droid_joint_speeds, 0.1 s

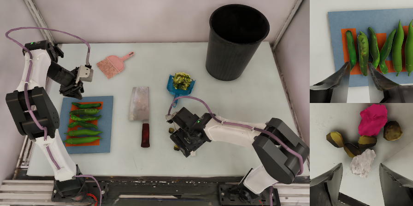R joints 48 89 46 -32 2 8, 175 -110 22, 19 17 -97, 65 -76 -1, 56. L joints 13 114 102 -89 33 106, 352 323 149, -1 -57 -82, -100 0 1, 26. Camera -174 6 968, 51 3 -86, 2 -100 -2

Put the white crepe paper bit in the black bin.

[0.01, 0.01, 0.00, 0.00, 0.00, 0.01, 0.32, 0.00, 0.00, 0.00, 0.00, 0.00, 0.00, 0.69]
